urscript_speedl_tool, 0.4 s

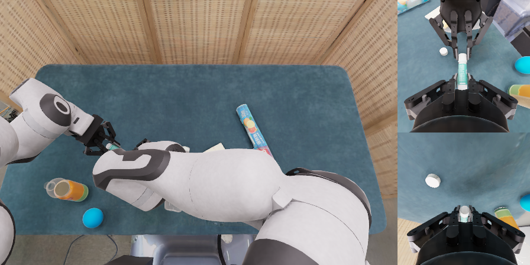R -236 788 207, -56 80 22, -40 -3 -92, 23. L -305 787 239, 47 85 -24, -43 -2 -90, 23. Camera 857, 0 93 36, 100 0 0

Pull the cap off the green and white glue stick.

speedl(in_tool([0.044, -0.003, 0.017, 0.01, 0.02, 0.00]), a=5) # right
rq_move(254) # right
speedl(in_tool([-0.047, 0.000, 0.024, 0.02, -0.01, 0.00]), a=5) # left
rq_move(255) # left
